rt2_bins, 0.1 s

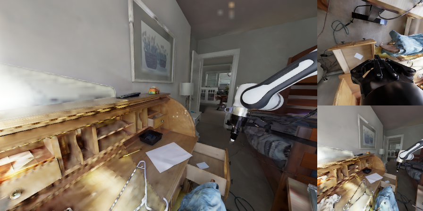R 381 -76 347, 6 16 -99, -17 97 15, 1. Camera 253 605 688, 74 -64 -21, -65 -76 0

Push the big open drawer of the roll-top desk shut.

0 123 119 113 129 128 132 255
